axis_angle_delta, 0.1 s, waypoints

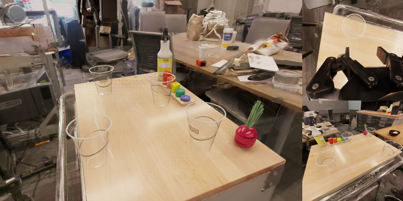R 422 15 267, -16 -10 -98, 17 98 -13, 63. Camera 207 -332 343, 65 61 -46, 68 -73 -2

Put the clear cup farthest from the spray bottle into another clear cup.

position: -3.0 -1.0 -3.6; rotation: 0.42 -0.60 0.68 8.9; gripper: 4.5
